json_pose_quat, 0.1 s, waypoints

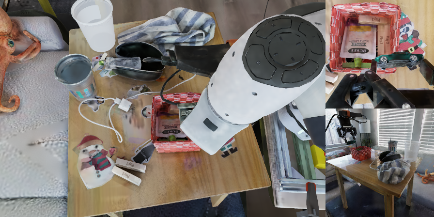R 371 181 143, 6 -23 -97, -99 -11 -3, 69. Camera 452 415 660, 3 -45 -89, -100 -5 -1
{"arm": {"position": [0.371, 0.181, 0.143], "rotation": [0.068, 0.740, -0.662, 0.099], "gripper": 0.069}}

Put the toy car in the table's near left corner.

{"arm": {"position": [0.363, 0.220, 0.141], "rotation": [0.126, 0.746, -0.637, 0.150], "gripper": 0.028}}
